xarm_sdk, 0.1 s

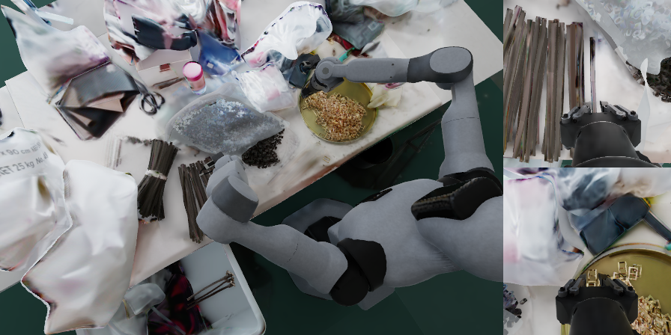R 602 -174 15, 21 -2 -98, -5 -100 1, 28. L 408 309 12, 0 0 -100, 5 -100 0, 21. Camera 192 348 1218, 20 -12 -97, -51 -86 0
right.set_servo_cartesian([601.7, -173.8, 14.8, 179.6, -12.0, -2.7])
right.set_gripper_position(263)
left.set_servo_cartesian([408.1, 308.8, 12.0, -179.8, 0.1, 2.6])
left.set_gripper_position(201)

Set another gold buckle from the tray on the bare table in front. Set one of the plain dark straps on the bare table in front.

right.set_servo_cartesian([602.0, -174.1, 14.8, 179.5, -12.0, -2.7])
right.set_gripper_position(227)
left.set_servo_cartesian([407.2, 309.7, 9.3, -179.9, 0.1, 2.6])
left.set_gripper_position(178)
